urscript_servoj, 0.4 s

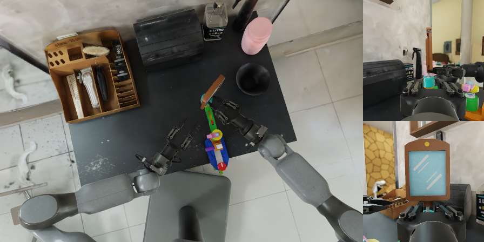R joints 27 44 -85 87 90 26 -18, 642 31 163, 49 87 0, 87 -49 0, 26. L joints 144 30 -82 -124 -72 -24 -40, 545 86 161, 89 -46 -1, -46 -89 0, 37. Camera 421 114 1150, 12 1 -99, 14 -99 1
servoj([0.4708, 0.7684, -1.4775, 1.5170, 1.5724, 0.4456, -0.3082]) # right
rq_move(181) # right
servoj([2.5201, 0.5166, -1.4380, -2.1598, -1.2586, -0.4256, -0.7040]) # left
rq_move(148) # left

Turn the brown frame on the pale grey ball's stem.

servoj([0.4728, 0.7678, -1.4767, 1.5181, 1.5730, 0.4447, -0.3079]) # right
rq_move(128) # right
rq_move(146) # left
